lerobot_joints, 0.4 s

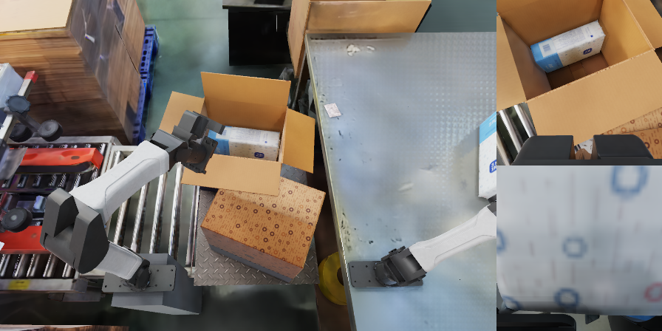R joints -65 126 113 -78 -2 -43, 143 -716 412, 3 2 -100, -37 -93 -3, 74. L joints -31 88 68 -40 0 0, 294 172 436, 43 -26 -87, -52 -86 0, 0. Camera -122 46 1212, 48 -1 -88, -2 -100 0
{"right_j1.pos": -65.0, "right_j2.pos": 125.7, "right_j3.pos": 112.7, "right_j4.pos": -77.5, "right_j5.pos": -1.8, "right_j6.pos": -43.2, "right_grip.pos": 100, "left_j1.pos": -30.9, "left_j2.pos": 87.9, "left_j3.pos": 67.5, "left_j4.pos": -39.7, "left_j5.pos": 0.1, "left_j6.pos": -0.1, "left_grip.pos": 0}

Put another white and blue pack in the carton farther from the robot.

{"right_j1.pos": -64.0, "right_j2.pos": 128.2, "right_j3.pos": 116.7, "right_j4.pos": -76.3, "right_j5.pos": -1.7, "right_j6.pos": -42.3, "right_grip.pos": 100, "left_j1.pos": -30.9, "left_j2.pos": 87.9, "left_j3.pos": 67.5, "left_j4.pos": -39.7, "left_j5.pos": 0.1, "left_j6.pos": -0.1, "left_grip.pos": 0}
